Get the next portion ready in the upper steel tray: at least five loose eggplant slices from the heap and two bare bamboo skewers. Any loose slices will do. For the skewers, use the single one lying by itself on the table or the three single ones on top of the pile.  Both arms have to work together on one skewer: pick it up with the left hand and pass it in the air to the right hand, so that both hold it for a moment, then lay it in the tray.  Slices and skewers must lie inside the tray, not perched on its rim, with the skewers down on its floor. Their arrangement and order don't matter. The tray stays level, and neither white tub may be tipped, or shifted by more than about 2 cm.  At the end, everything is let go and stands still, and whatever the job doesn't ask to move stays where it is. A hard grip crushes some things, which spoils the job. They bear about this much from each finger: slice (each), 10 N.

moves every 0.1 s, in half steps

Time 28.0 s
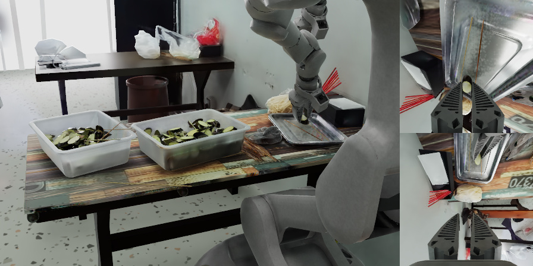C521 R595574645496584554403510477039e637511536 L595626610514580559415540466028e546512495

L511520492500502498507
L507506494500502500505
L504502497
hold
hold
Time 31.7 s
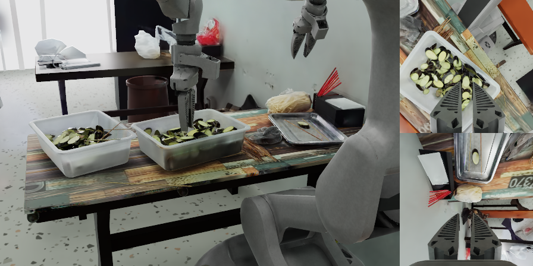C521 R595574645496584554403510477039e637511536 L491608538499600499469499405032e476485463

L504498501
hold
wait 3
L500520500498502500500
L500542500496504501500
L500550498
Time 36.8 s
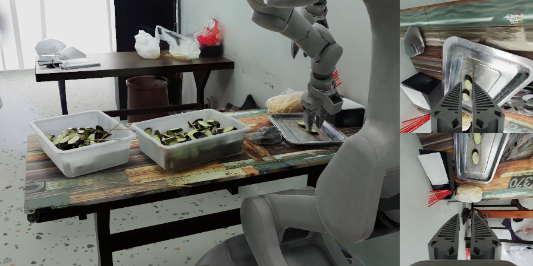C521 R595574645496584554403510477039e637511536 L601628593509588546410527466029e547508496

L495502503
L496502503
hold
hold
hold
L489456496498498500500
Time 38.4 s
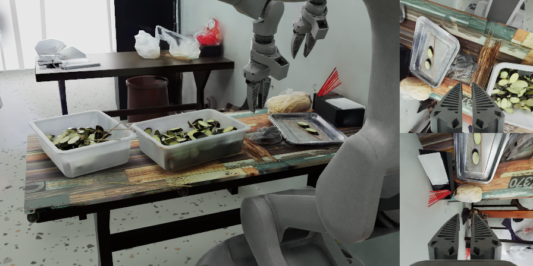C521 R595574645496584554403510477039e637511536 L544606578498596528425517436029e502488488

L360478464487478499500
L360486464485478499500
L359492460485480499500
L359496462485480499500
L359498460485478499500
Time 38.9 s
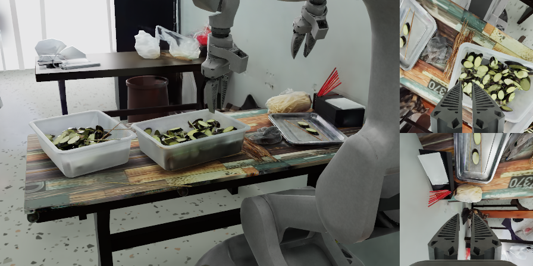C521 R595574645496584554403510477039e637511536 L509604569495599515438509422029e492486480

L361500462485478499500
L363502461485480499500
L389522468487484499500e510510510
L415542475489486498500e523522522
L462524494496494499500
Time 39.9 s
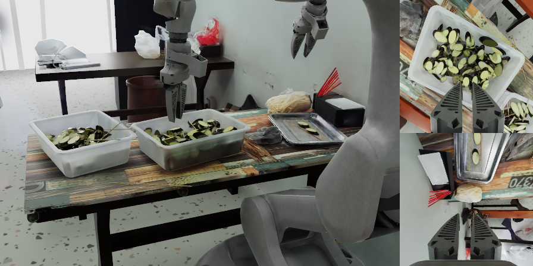C521 R595574645496584554403510477039e637511536 L481609561494600504450500413029e492490482

L504500499
hold
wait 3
L498520502
L497540505498498500500
L498548500
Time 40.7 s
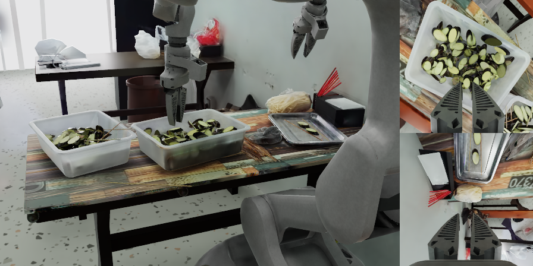C521 R595574645496584554403510477039e637511536 L481614562495600504451501413029e494493483

L500546500
L498532498
L498520498
L496508499500500502490
L496504499500500502490
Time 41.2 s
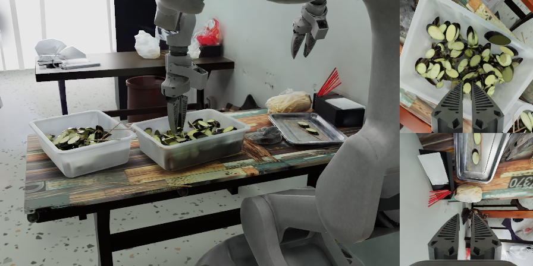C521 R595574645496584554403510477039e637511536 L482619562495600503451500413023e497497485

L494500499500500502494e507494505
L492498502e509494506
L495494503
L496496503
L493472497
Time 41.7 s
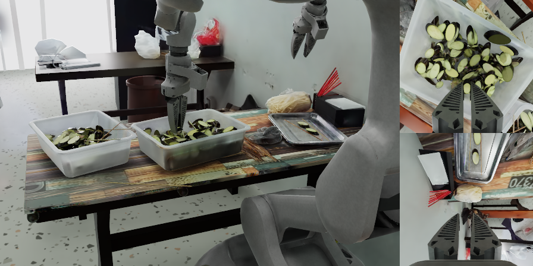C521 R595574645496584554403510477039e637511536 L481619561494600503450500413020e497495485

L498444498
L500426502
L498422502
L499450504
L501480504
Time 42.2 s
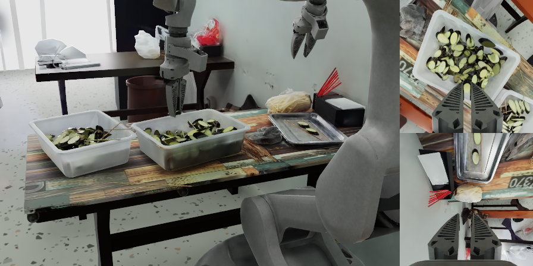C521 R595574645496584554403510477039e637511536 L481605561494600504450500413020e494487482

hold
hold
hold
hold
hold
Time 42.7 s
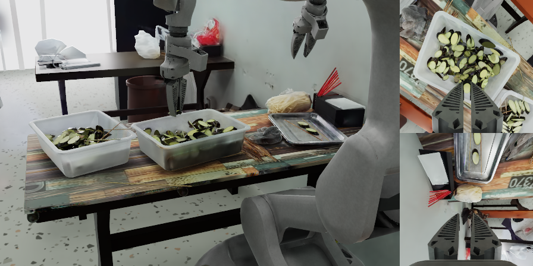C521 R595574645496584554403510477039e637511536 L481605561494600504450500413020e494486482

hold
hold
L547500509502506502500
L593498515507514503500
L625494521509522502500
L629494522509524502500
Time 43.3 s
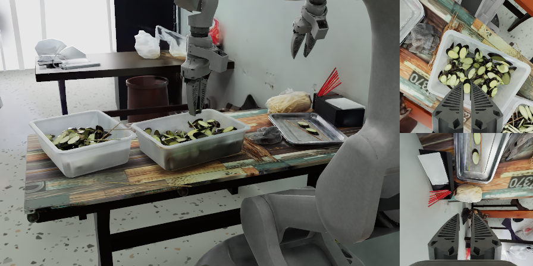C521 R595574645496584554403510477039e637511536 L500605564494600508442503418020e494483482

L634494525511524502500
L638494526511524502500
L638496526511524504500
L640500526511526504500
L642508523511526502500
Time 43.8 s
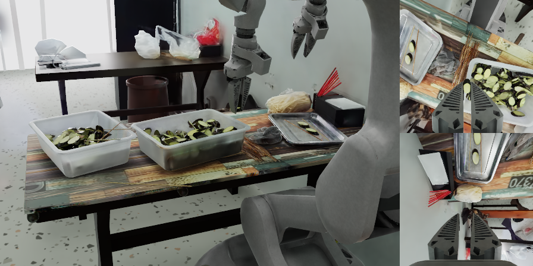C521 R595574645496584554403510477039e637511536 L533604570494598518427508432020e503481487

L642514523511524502500
L641524521509524502500
L643530519509524502500
L641536519509524502500
L641538519509524502500
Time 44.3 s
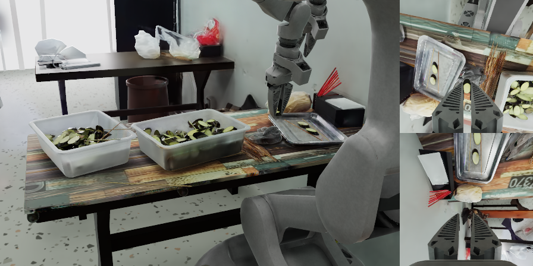C521 R595574645496584554403510477039e637511536 L567610575496596526415511449020e521486494

L643538519510524500500
L645540517510524500500
L621554511506520501500
L599570506504518501500
L553574499502510502500
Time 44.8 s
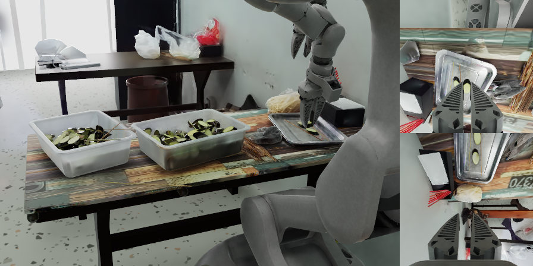C521 R595574645496584554403510477039e637511536 L593622580500594534408513463020e542497497

L525570493
L507542494498502500515e505540497
L507518492498502498515e496522499
L502510489498502498509
L497506495
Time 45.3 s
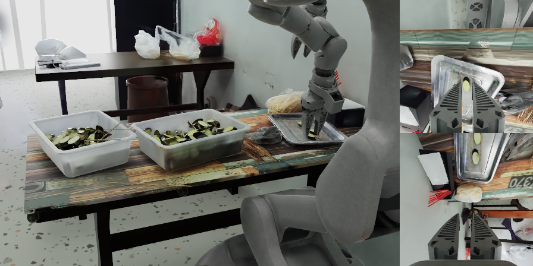C521 R595574645496584554403510477039e637511536 L595629579501594533408513464033e545503497

hold
hold
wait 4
L489456496500498500500
L480410494
L430404488496490499500
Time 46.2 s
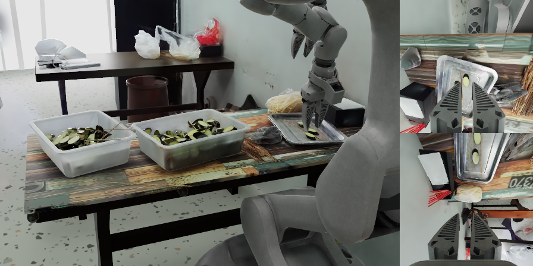C521 R595574645496584554403510477039e637511536 L593620577501595532408513464033e537497497

L387424477493484497500
L359444472491482498500
L358450468491482498500
L358456466491482498500
L359460462491482496500
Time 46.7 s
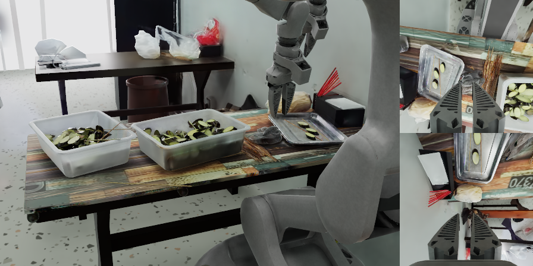C521 R595574645496584554403510477039e637511536 L561607569500597524414512451033e510485491

L355470461491482496500
L354476459489482498500
L356486457489482498500
L358490458491482496500
L358498456489482496500
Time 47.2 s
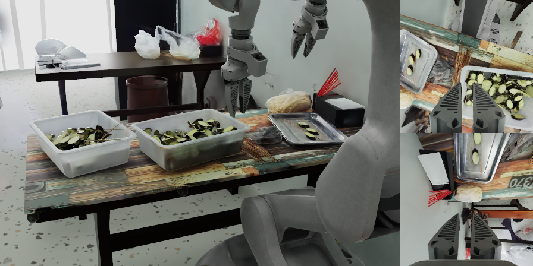C521 R595574645496584554403510477039e637511536 L526604558500599516422510438033e490481478

L358500458489482496500
L358502458489482496500
L358502456491482496500
L358504456491482496500
L360506456489482496500
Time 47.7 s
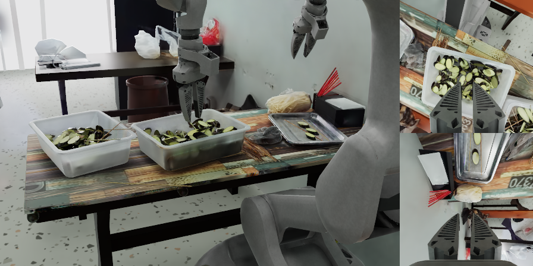C521 R595574645496584554403510477039e637511536 L491605548502600507433507427033e481482468

L386524465491486498500
L414546471491488498500
L457536482496494499500
L488516492
hold
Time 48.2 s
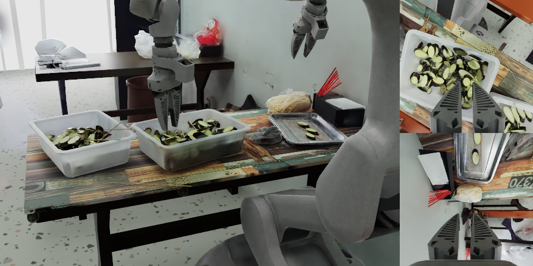C521 R595574645496584554403510477039e637511536 L477610543503600504438504422033e480486468

hold
hold
L500524500504496497500
L500544502509492492500
L500548500507492494500
L500544500
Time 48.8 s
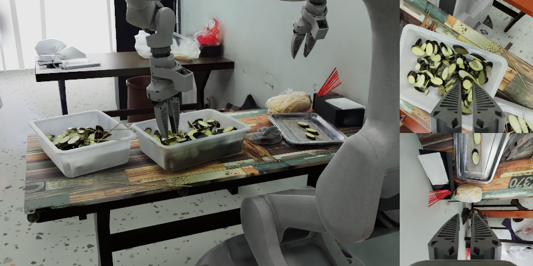C521 R595574645496584554403510477039e637511536 L478617544506599508440510420033e478489467

L502530502
L500520500
L498510500500500500490
L498506498500500500490
L498504498498500500494
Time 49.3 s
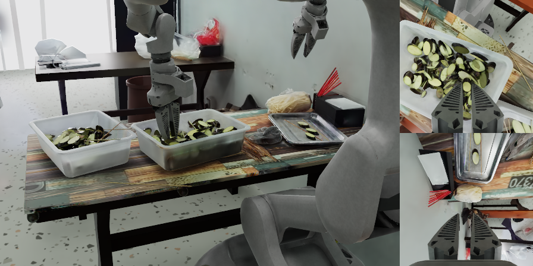C521 R595574645496584554403510477039e637511536 L478620544506599508441510420024e479491468

hold
hold
hold
L501472496
L499442494
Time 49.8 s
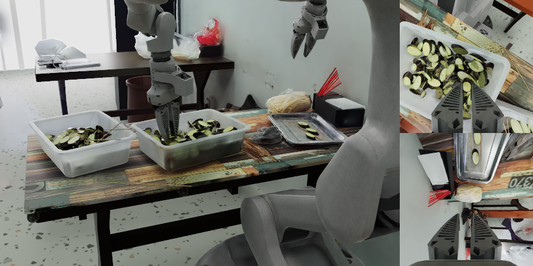C521 R595574645496584554403510477039e637511536 L478617543506600507441509420023e479490467

L496420501
L499416504
L501446506
L501476506
L502492502
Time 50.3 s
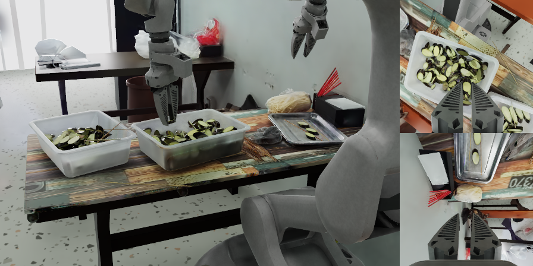C521 R595574645496584554403510477039e637511536 L477606543506600507441509420023e477484464

L502494502
hold
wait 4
L545500521504506501500
L591498542509512502500
L619496559513516501500
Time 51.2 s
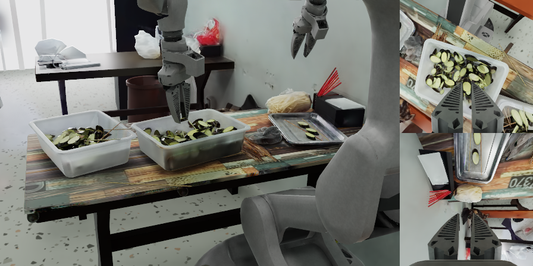C521 R595574645496584554403510477039e637511536 L489605548506599510437512424023e479483466

L625498562513516501500
L628498563513518503500
L630500563513518503500
L631504560513518503500e536518544
L633506558513518501500e540524547
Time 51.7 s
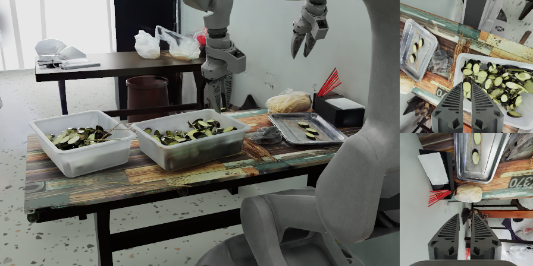C521 R595574645496584554403510477039e637511536 L521603565507597521426519436023e487483475

L631518550511516502500
L632520554511518502500
L635522560511518502500
L633530558511518504500
L633536558513518503500e580550551
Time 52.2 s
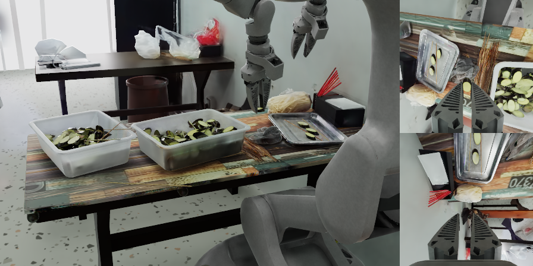C521 R595574645496584554403510477039e637511536 L552607579509595530417523450023e504489488

L635540558513516501500e587558545
L631552548510516500500
L635550549510518500500
L615558541508516500500
L596574531507514503500
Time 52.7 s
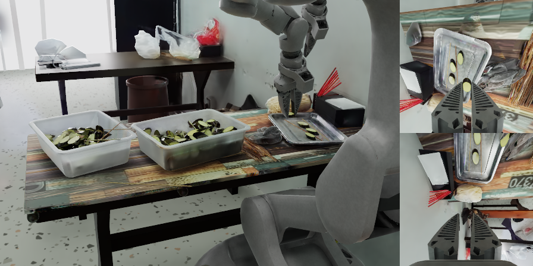C521 R595574645496584554403510477039e637511536 L581618593512592537411527463023e527500496

L553578511502508502500
L528572496
L505546495500500500507
L505520495500500500507
L502506500500502500505
